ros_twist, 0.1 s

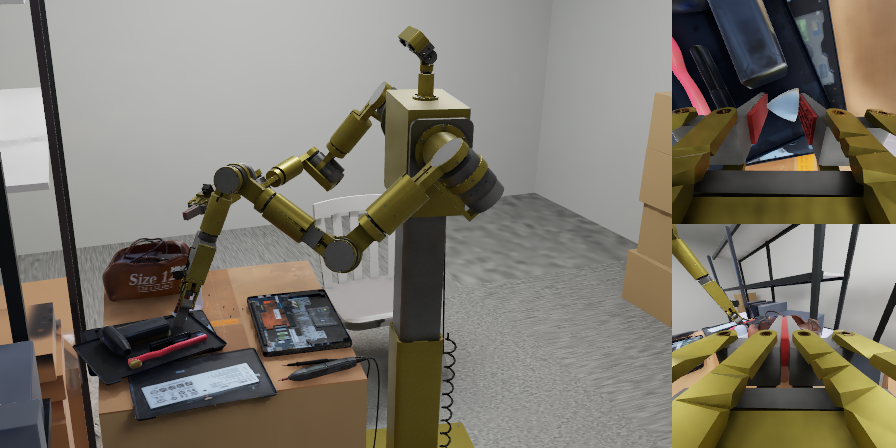R 659 1 162, 53 84 -5, 84 -54 -7, 0. L 666 392 47, 37 3 -93, 8 -100 0, 33. Base. Head 0 43. Camera 509 2004 852, -12 -93 -34, -99 13 0

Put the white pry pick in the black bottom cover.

right_twist: {linear: {x: -0.002, y: 0.001, z: -0.004}, angular: {x: 0.00, y: 0.00, z: 0.00}}
right_gripper: {position: 0.000}
left_twist: {linear: {x: 0.007, y: 0.007, z: -0.011}, angular: {x: 0.00, y: 0.00, z: 0.00}}
left_gripper: {position: 0.030}
cmd_vel: {linear: {x: 0.000, y: 0.000}, angular: {z: 0.00}}
head: {pan: 0.00, tilt: 0.00}
